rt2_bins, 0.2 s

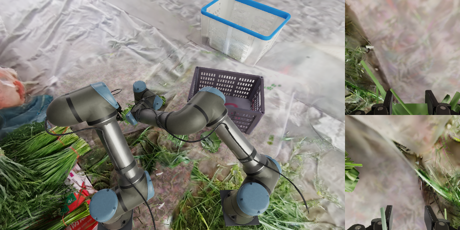R 617 212 113, 0 6 -100, -100 0 0, 45. L 615 357 110, 0 -36 -93, 100 1 -1, 45. Camera -144 24 1237, 56 -1 -83, -4 -100 -1

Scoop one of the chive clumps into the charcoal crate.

0 123 97 149 127 128 126 126 124 97 148 127 129 126 126
